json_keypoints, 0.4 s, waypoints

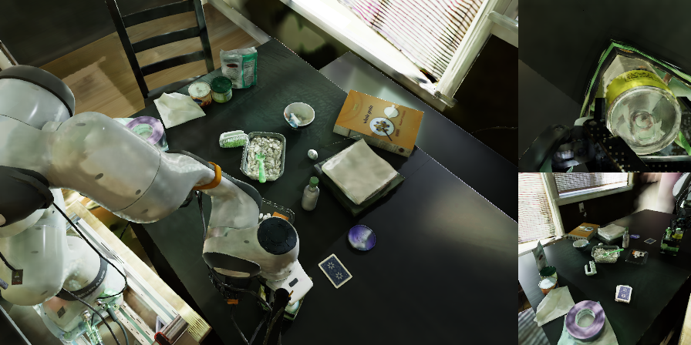R 284 -376 157, 0 0 -100, 79 61 0, 57. Camera 82 -510 1086, 40 34 -85, 64 -76 0
{"arm": {"points": [283.2, -376.2, 277.0, 253.4, -399.7, 156.9, 314.2, -353.2, 157.1]}}

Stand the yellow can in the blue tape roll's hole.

{"arm": {"points": [278.5, -360.8, 406.3, 257.6, -384.1, 287.2, 301.5, -351.2, 285.8]}}
